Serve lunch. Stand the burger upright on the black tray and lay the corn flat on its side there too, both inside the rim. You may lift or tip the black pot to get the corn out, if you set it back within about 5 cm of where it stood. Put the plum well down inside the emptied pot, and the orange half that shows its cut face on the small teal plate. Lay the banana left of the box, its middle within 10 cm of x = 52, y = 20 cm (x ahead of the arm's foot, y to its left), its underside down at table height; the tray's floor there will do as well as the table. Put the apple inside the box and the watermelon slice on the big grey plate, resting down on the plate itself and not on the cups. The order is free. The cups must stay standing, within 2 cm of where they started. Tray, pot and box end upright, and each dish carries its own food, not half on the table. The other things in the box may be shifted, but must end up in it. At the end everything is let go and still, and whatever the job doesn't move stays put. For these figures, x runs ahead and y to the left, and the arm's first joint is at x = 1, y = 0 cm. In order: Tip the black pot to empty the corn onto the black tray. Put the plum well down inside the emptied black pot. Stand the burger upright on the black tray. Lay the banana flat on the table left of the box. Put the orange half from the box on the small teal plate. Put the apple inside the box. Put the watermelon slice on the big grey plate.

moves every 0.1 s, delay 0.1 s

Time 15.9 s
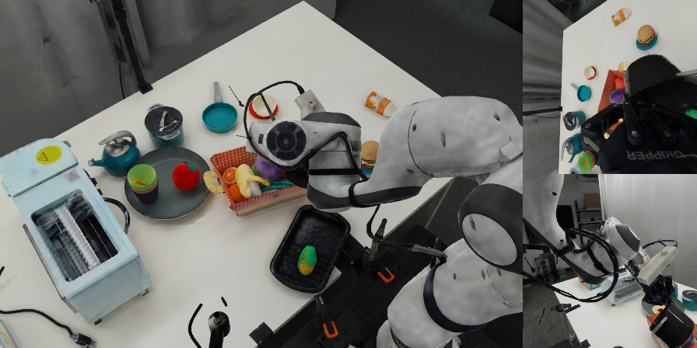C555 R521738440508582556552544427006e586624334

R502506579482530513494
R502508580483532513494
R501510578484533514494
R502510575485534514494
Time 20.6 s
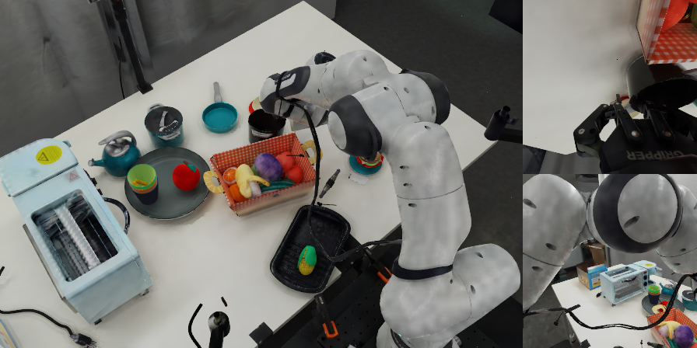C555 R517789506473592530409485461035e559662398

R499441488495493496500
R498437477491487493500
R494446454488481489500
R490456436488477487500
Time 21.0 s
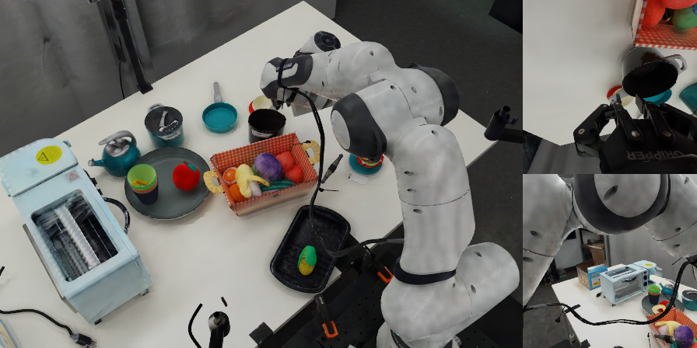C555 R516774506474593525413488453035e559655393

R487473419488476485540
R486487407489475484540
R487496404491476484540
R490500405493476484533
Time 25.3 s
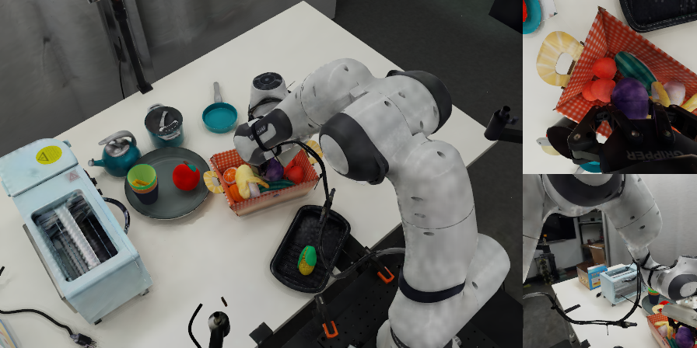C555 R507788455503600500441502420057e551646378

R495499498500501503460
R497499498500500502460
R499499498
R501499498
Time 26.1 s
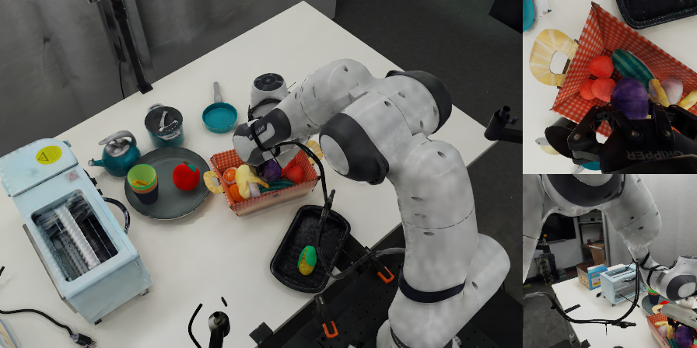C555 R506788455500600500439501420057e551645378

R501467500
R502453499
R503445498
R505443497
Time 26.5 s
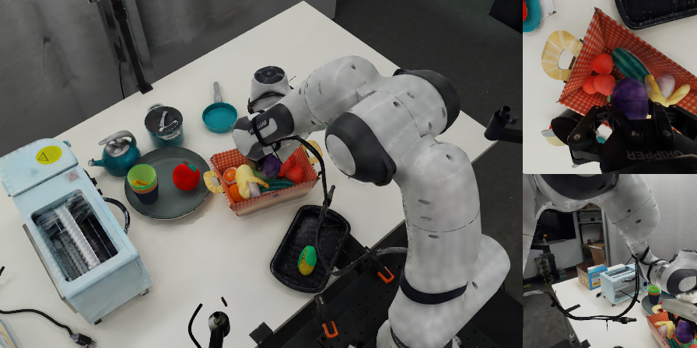C555 R505780456499600501440500420057e554642375

R507453498
R509464498499500497490
R510480499499500496490
R510492500499500496490
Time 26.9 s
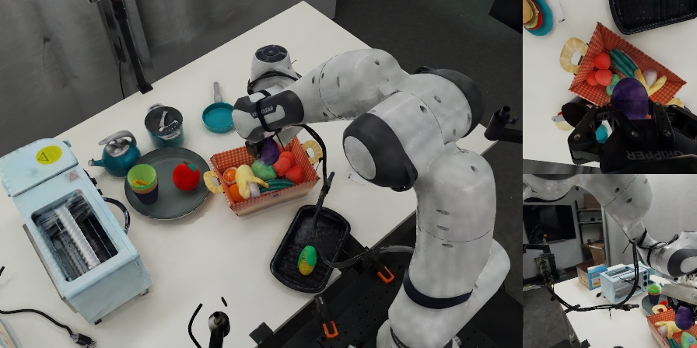C555 R504766455497600500440498420057e559637370

R509499501500500496490
R509502501500500496490
R508501502500500496490
R507500503500500496490
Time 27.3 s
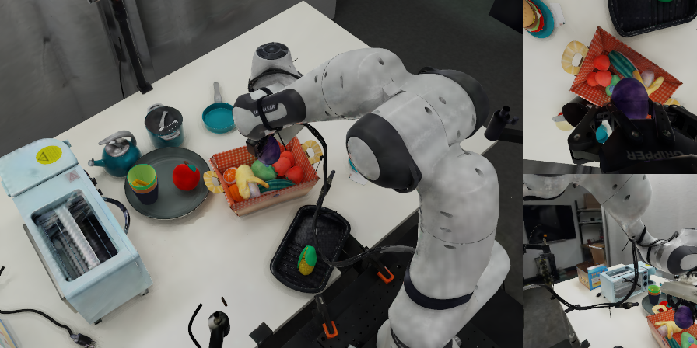C555 R505765454497600499440498420057e559636369

R506499503500500497490
R503499503
R500499503
R498499502
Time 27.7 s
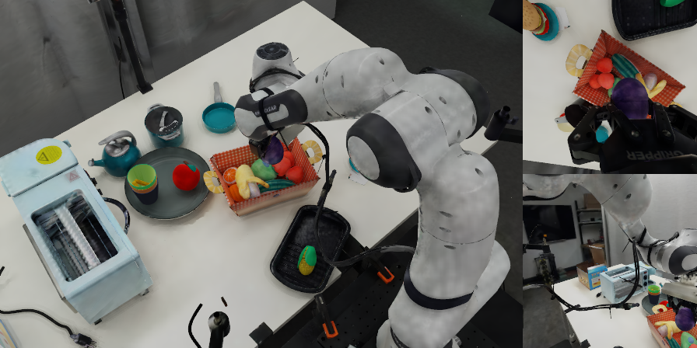C555 R507765454499600500440499420057e560636369

R497499502
R497499502
R498500501
R498501500
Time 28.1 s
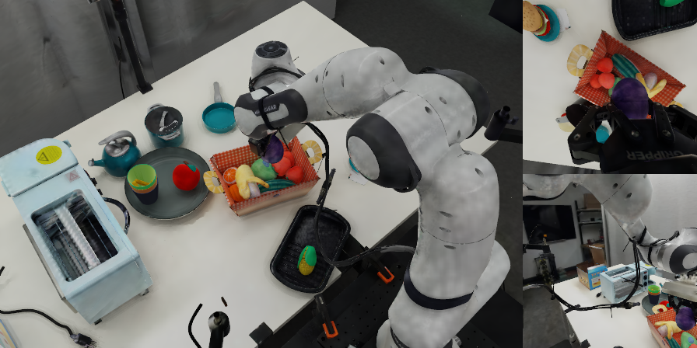C555 R507764455500600500440500420057e560636369

R499502500
R500502500
R500502501
R500502501
R500502501
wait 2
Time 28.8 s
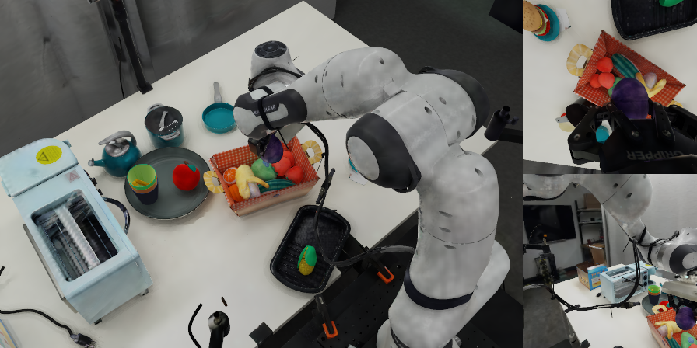C555 R506765455500600500440500420057e559636369

hold
hold
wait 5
R500495505500504499490
R500489510499508499490
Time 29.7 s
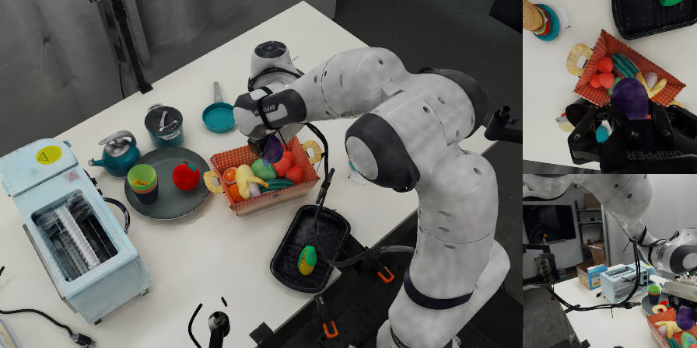C555 R506765455500600500439500420057e559637369

R501486529497516498490
R501485546495522497490
R501490562494526497490
R498496570493527497490
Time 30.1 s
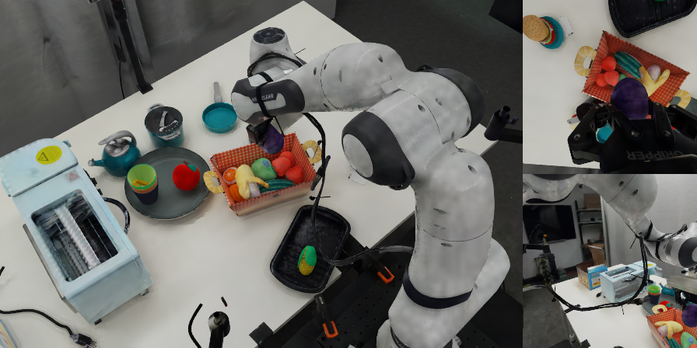C555 R507760462502600498428500430057e558639372

R496504571492527499490
R494509569492526500490
R492514564492525500490
R491516560492524501490
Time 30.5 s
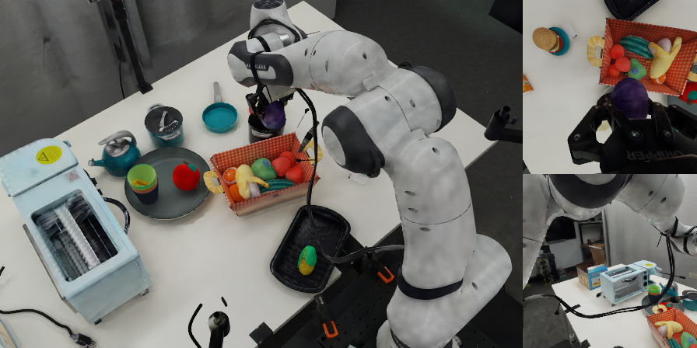C555 R509758481504600491413499451057e553650384

R490520554492525502490
R490524550493525502490
R490533539493526503490
R490541530493526503490
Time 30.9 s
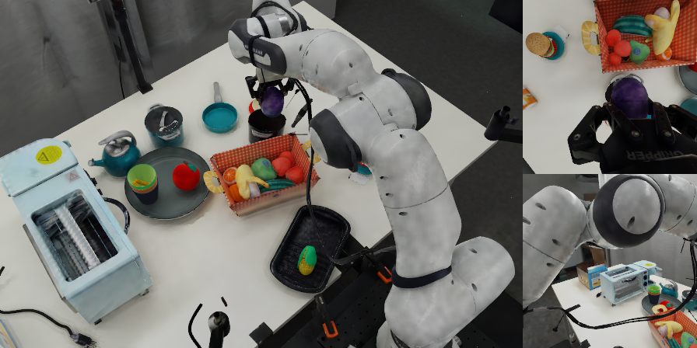C555 R509763495502599484403498474057e550667397

R488545521494520503490
R487545516496514503490
R487540509497508504490
R488535502498505504490
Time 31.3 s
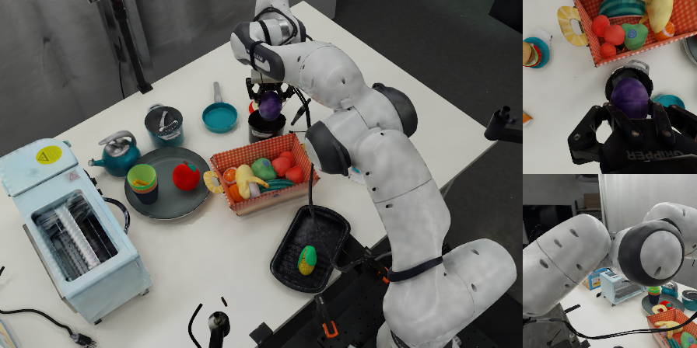C555 R507776501500598480400498493057e550683404

R490531498498503504490
R492529497499503505490
R492528497499503505490
R493529496500503505490
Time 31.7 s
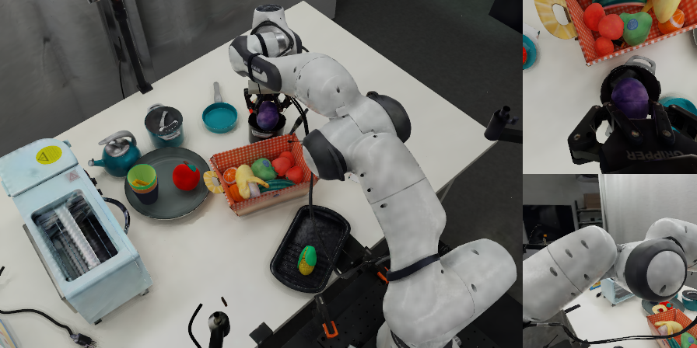C555 R506785500500598479400498494057e549690406

R494527494499502504490
R495525493499502504490
R498515490499502504490
R500507488499502504490
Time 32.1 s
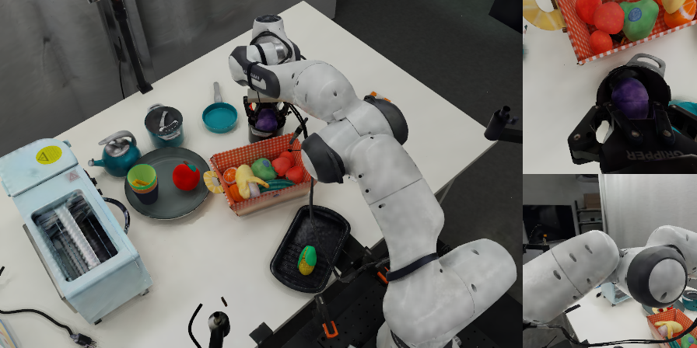C555 R505793499499598479400498494057e549693406

R500501489499502504517
R500497489499502504517
R499497489498502504517
R498497489498502504511
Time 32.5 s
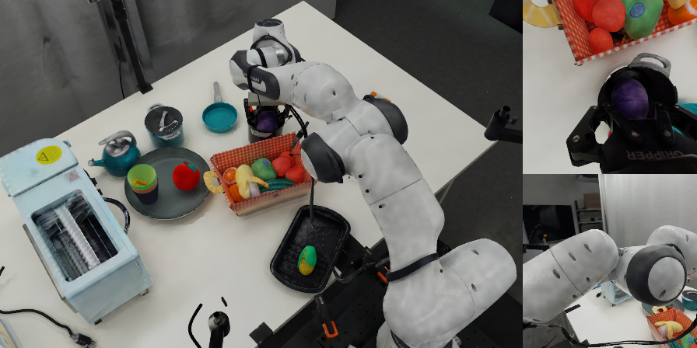C555 R505794499499598480400498495066e548692406

R499498489498501504500
R500499490498501503500
R501500489498501503500
R503502489497500502500
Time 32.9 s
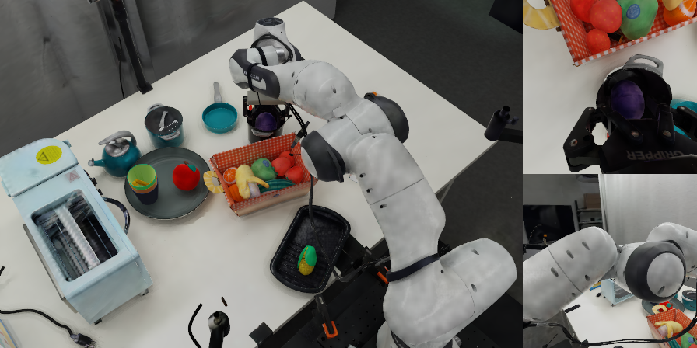C555 R504793499497598481400496496073e548690405

R504506489497500501500
R505508491
R504509495
R503506499
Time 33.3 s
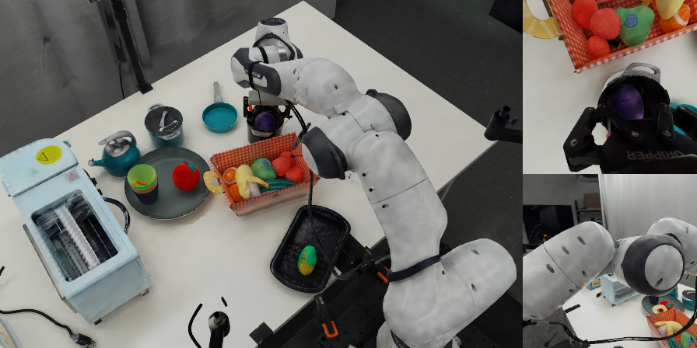C555 R505793497495598479400494496073e549687405

R502503501
R501500503
R500500503
R500500503
R500500503
R500500503
R500500503
R499500503
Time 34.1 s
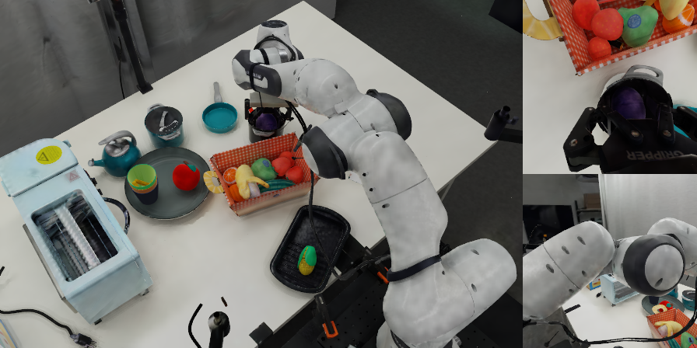C555 R505794496495597478400494496073e549687405

R499500502
R499500502
R499501501
hold
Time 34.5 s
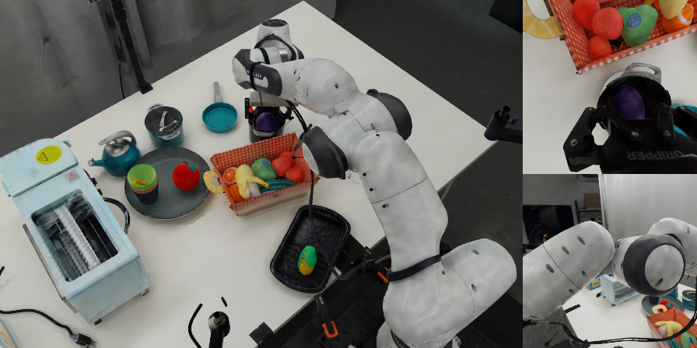C555 R505793497495598479400494496073e549687405

R500502500
R500503500
R500502500
hold
hold
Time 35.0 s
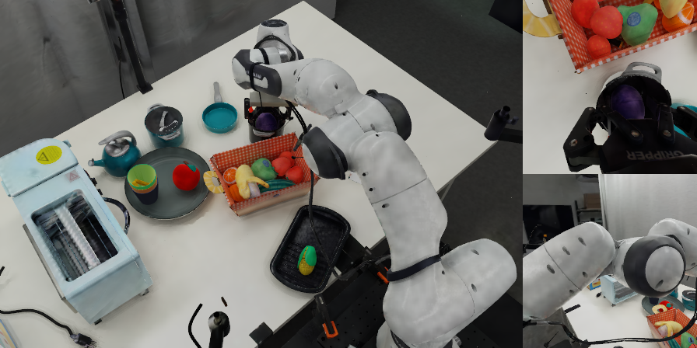C555 R505794497495598479400494496073e549687405

hold
hold
hold
hold
